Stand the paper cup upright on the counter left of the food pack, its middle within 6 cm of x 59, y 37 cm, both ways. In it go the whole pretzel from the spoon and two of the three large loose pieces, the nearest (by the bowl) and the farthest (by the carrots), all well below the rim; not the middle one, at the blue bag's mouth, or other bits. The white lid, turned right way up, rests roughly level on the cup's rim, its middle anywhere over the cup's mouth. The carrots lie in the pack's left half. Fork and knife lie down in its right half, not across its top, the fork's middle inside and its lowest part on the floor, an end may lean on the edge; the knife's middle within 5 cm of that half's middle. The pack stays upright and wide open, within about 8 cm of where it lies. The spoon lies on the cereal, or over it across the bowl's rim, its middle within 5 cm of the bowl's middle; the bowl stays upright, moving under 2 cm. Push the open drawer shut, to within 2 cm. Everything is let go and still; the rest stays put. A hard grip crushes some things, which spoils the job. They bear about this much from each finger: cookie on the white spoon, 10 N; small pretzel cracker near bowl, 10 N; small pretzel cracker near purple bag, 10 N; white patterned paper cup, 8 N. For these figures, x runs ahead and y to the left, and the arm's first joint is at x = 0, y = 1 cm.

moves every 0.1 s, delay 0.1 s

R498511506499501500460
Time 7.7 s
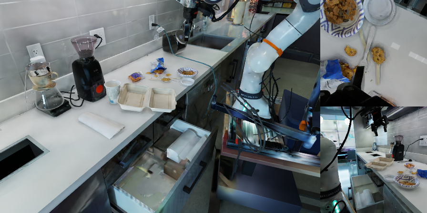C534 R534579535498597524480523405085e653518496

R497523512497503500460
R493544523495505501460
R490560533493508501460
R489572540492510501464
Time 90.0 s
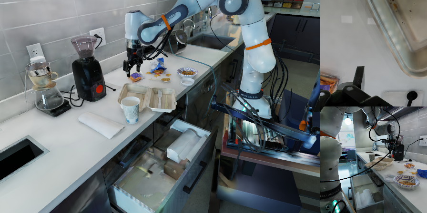C534 R457632532493600502442498419085e575531515

R482521574496525494500
R481520567495523494500
R481519561495521495500
R481517548496517496500
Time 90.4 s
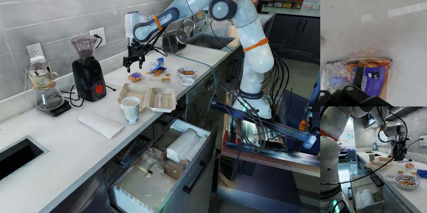C534 R456637554497600502425499434085e570537521

R482514538496514496500
R483511522497509497500
R484507512497506497500
R486505503497504498500
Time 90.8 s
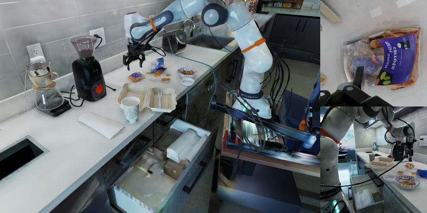C534 R455640568499600501416500446085e565544526

R489504499497502498500
R491503496497501498500
R492503495497500498500
R493503495497500498500
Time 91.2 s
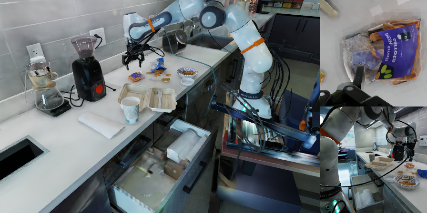C534 R453641569499600501415500448085e563547527

R493503494497500498500
R494503494497500498500
R493502496
R492498498
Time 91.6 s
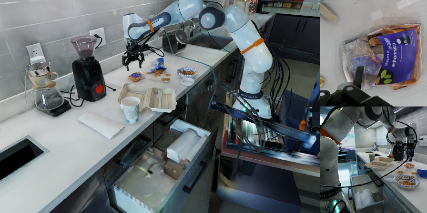C534 R453642568501600499414500449085e562548527

R492495499
R494493499
R497494500
R500497500
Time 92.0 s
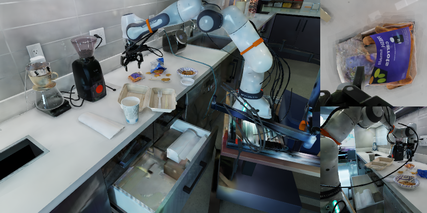C534 R451642568501600498414500449085e561550527

R502499501
R503501501
R503501500
R502501499
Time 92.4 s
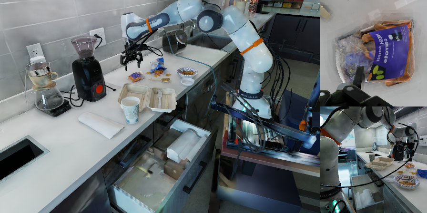C534 R451641568501600499415500448085e560550527

R502501499
R502501499
R502501499
R502501499
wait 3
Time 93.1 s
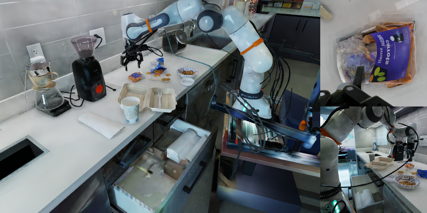C534 R451642568502600498415501448085e560550527

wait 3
R504510502500495501500
R507522504500490501500
R507531504500491501500
R505535504500494501500
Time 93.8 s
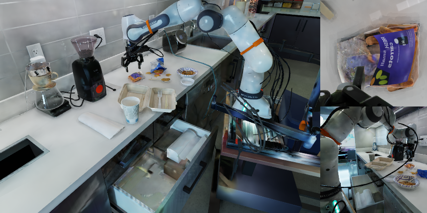C534 R453646569502600498418501443085e560550527

R501531503
R498526502
R495521502
R494518503
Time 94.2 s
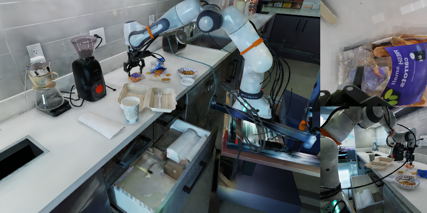C534 R455653568503600498419501441085e560551528

R494513503
R494509504
R493507504
R493505504
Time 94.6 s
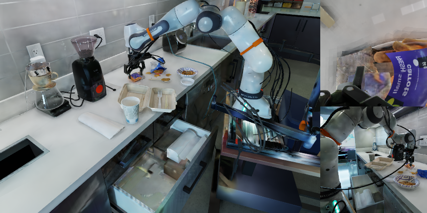C534 R455656568503600498420501441085e560552528

R493505504
R494505503
R495504503500500501460
R496502502500500500460
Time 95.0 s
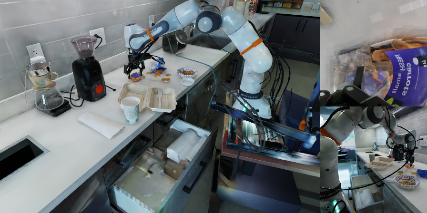C534 R454657569501600498420500441083e560552528

R497500502501500500460
R497498501501500500460
R499500501501500499460
R500501500500500499460
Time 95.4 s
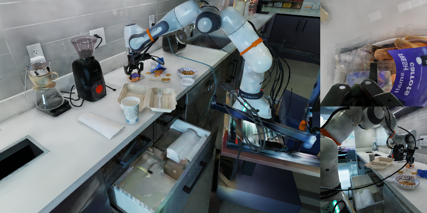C534 R453657569500600498420499441060e559553529

R501500501500500499460
R502500500500500499460
R503500500
R503500500
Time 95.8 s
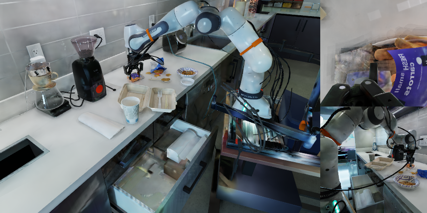C534 R453657569500600498420499441060e559553529

R503500500
R503500500
R503500500
R502500500
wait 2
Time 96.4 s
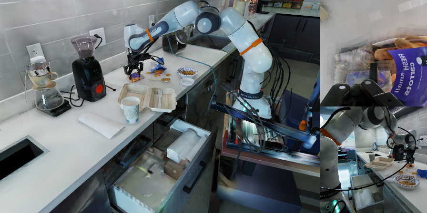C534 R453657569501600498420499440060e559553529

hold
R501487500
R500473500
R500451498
R499431496
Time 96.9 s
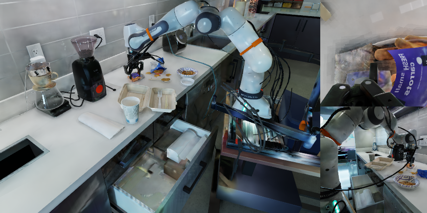C534 R454655569502600498420500440060e560553529

R502428475500493501490
R505434454500486501490
R509455430500478501490
R513475415501473501490
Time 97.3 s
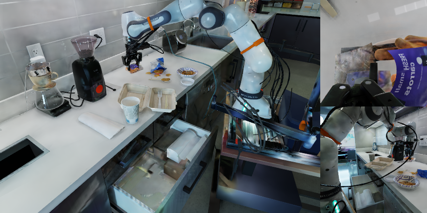C534 R452637564501600498424499435060e563547526

R518490407501471501490
R520496407501470501490
R520496410500469503490
R519495414500469503490
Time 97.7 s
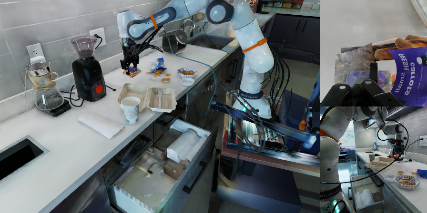C534 R454634536504600498446500416060e567540518

R519494417500469504490
R518493418500470504490
R516500425500471504490
R514507433500473505490
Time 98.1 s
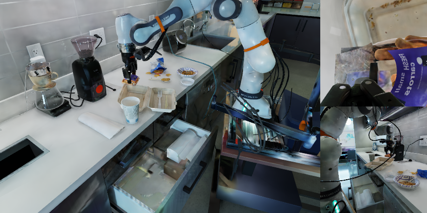C534 R457634510505600498474499403059e570535512

R511522453500481505490
R509535471501489504490
R507539488501494504490
R503540496500497504490
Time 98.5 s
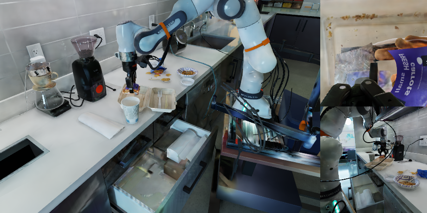C534 R460640494505600498492499400059e570535508

R500534498500498504490
R499527499500498504490
R498520500500498504490
R498516500500499504490
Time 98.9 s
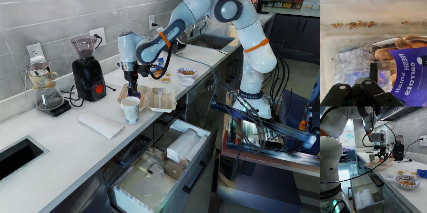C534 R461651494505600499493499400059e568537508

R498509500500499504515
R498504500500499504515
R498500500500499504515
R498499500500499504509
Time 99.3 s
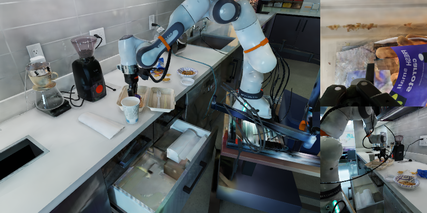C534 R461654494504600498493499400070e567539508

R500499500500499503500
R503498500
R504497499
R504496499
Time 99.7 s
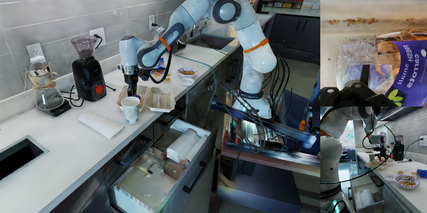C534 R460655494501600498494499400074e567538508

R503496498
R502498499
hold
hold
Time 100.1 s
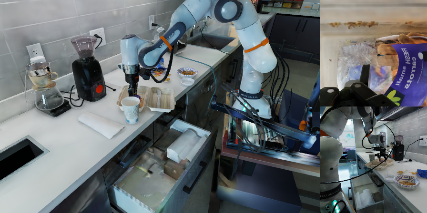C534 R461654494501600499494499400074e568537507

R499502499
R498501499
R498501498
R498501498
R498501499
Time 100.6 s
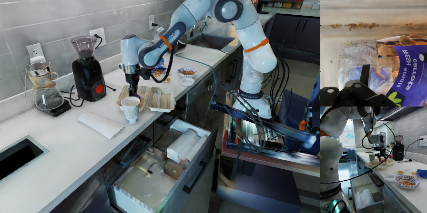C534 R461654494501600499494499400074e568537507

R498501499
R498501499
R498501499
R498501500
R498501500
R498501500
R498501500
R498501500
R498501500
R498501500
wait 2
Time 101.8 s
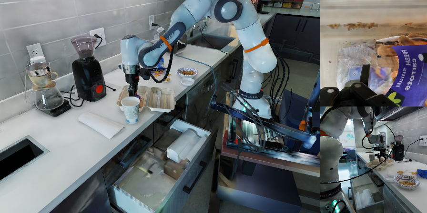C534 R461654494501600499494499400074e568537507

hold
hold
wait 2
R500486500
R500472500
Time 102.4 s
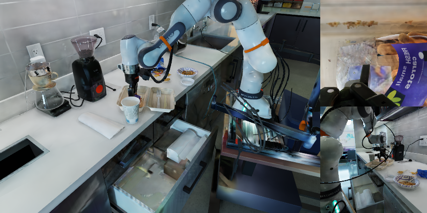C534 R461654494501600498494499400074e568537507

R504453505
R512437510
R529444531500499498482
R543457551500498498482
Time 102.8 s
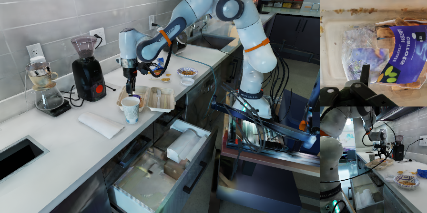C534 R458644495499600498494498400073e571535508

R556480567500497497485
R566497575501497497495
R570505575501497497500
R569507571500497499500
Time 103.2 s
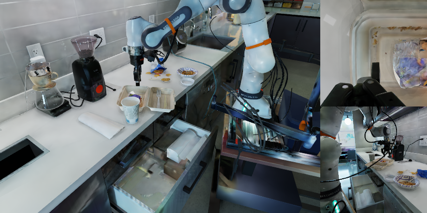C534 R468637514501600498497498400056e580528512

R567506568500496500500
R566505567500496501500
R565504566500496501500
R564504565500497501500
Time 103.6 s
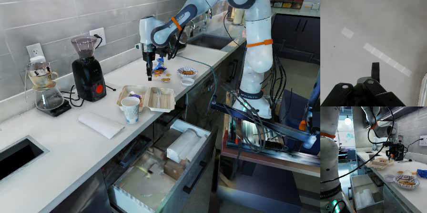C534 R484640537502600498501498400056e588523517

R560504561500497501500
R557504557500497501500
R548509546500497501500
R541514536
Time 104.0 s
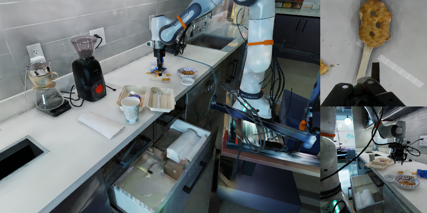C534 R499643558502600498504498400056e595520520

R528520518
R519524505
R511523496
R507522495
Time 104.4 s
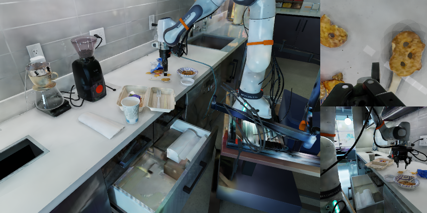C534 R506648566502600498505498400056e596520522

R506515495
R505509496
R504504496
R504501496
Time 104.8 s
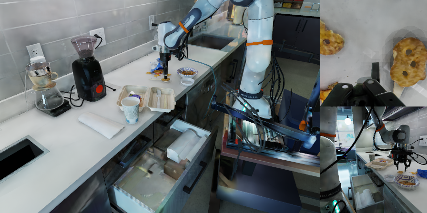C534 R506652566502600498505498400056e594521523

R505500496
R505500496
R505500496
R505500496
R504498498
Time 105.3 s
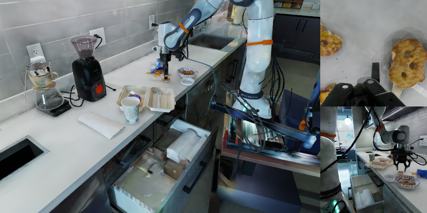C534 R507653565502600498505498400056e594521523

R503497499
R502496500
R501497501
hold
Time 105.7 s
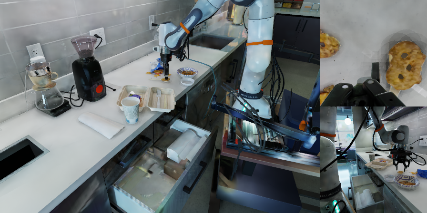C534 R507653565501600498505498400056e595520523

hold
hold
hold
hold
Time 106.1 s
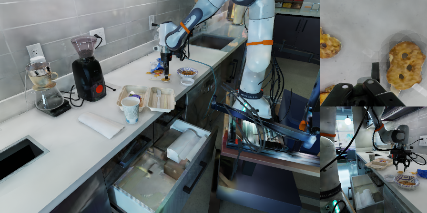C534 R508652565501600498505498400056e595520523

R499506499
R499510498
R499514498
R497517499
R497515501
R496512501
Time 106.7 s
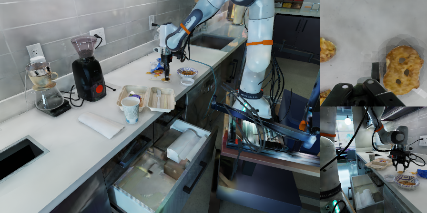C534 R508655564502600498506498400056e595520523

R496508502
R496506502
R496504502
R496504502
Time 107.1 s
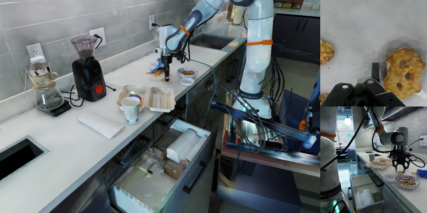C534 R508656564502600498506498400056e594521523

R496504502501501500484
R496503501500501500484
R497502501500501500487
R497501501
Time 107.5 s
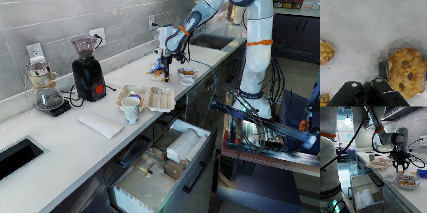C534 R508657564501600498505498400042e593521524

R497500501
R498500501
hold
hold
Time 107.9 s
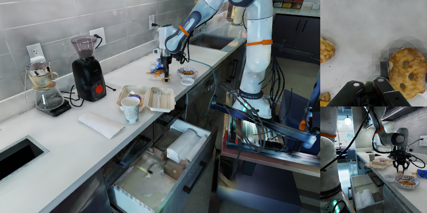C534 R507657564501600498505498400040e593522524

hold
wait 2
R501492500
R501483500
R501474500
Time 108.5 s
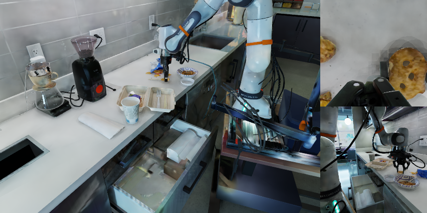C534 R507657565501600498505498400040e593521524

R503467499
R505471498
R507477497
R508485497
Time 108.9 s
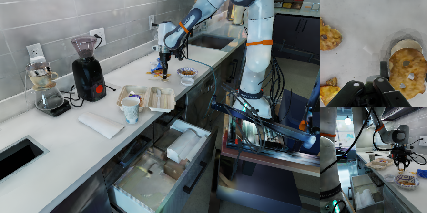C534 R505651565500600499504499400040e594521523

R509490497
R509493497
R508493497
R507493497
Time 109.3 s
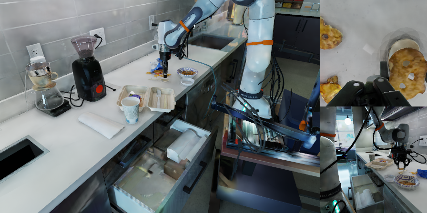C534 R506650565501600498504498400040e596520522

R506494498
R504496499
R504499499
R503501500
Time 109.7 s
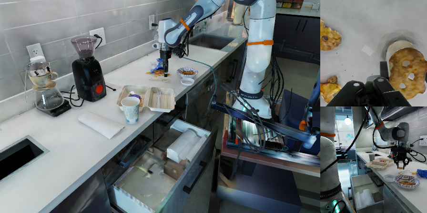C534 R507648564501600498504498400040e597519522

R502502500
R501502501
hold
hold
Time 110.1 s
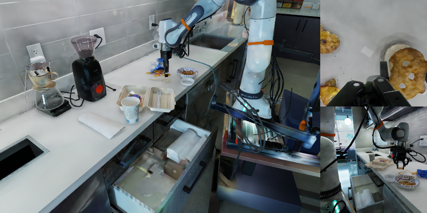C534 R507648564502600498504498400040e597519522

hold
hold
hold
hold
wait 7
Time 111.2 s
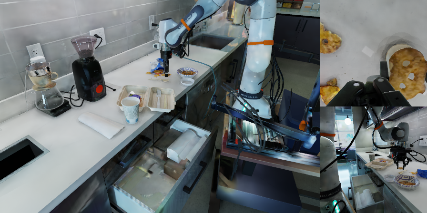C534 R507648564501600498505498400040e597519522

hold
R496498489
R492495479
R484490459
R477485443
R473480429
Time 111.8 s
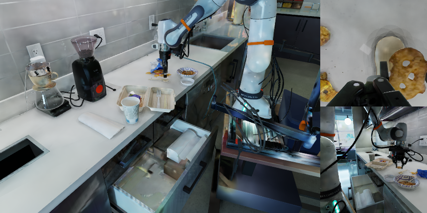C534 R503647557500600499504498400040e597519520

R472477423
R473475422
R474475423
R473476425500500497500
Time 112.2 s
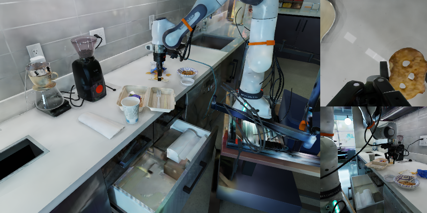C534 R495642535499600499505499400040e598518515

R473477426500500497500
R472477426500500497500
R470479426499501496500
R468481425499501496500
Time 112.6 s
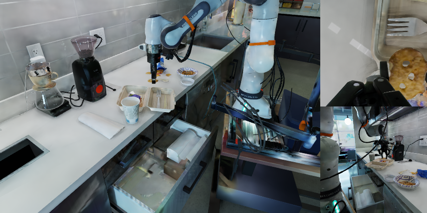C534 R487634512498600499505499400040e597518510

R466483425499501496500
R465485425499500495500
R465486424499500495500
R464486425500500495500
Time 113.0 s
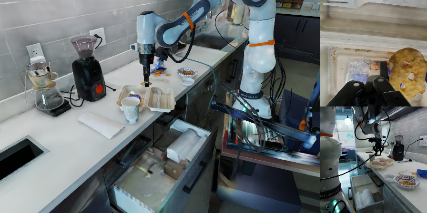C534 R477626486498600499505499400040e591521506

R464486425500500496500
R466488431500500496500
R468489436499501496500
R473495447499501495500
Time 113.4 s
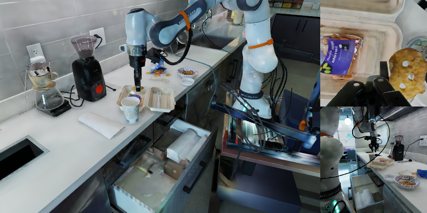C534 R470622467497600499505499400040e583525502

R476499456499501495500
R483508472500500495500
R489514483500500496500
R494513492500500496500
